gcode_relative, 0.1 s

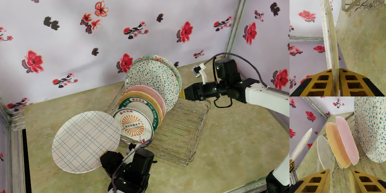R 404 -118 226, 49 77 -42, 50 -64 -59, 25. L 276 229 173, 87 36 -33, -24 -27 -93, 4. Camera -196 262 964, 64 -24 -73, -35 -94 0

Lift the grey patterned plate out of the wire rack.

T1 G91 G1 X3.4 Y-4.4 Z-4.9 A-0.3 B-2.5 C-1.6 S24.6
T2 G91 G1 X-1.3 Y5.5 Z-8.7 A0.1 B1.5 C1.8 S0.0
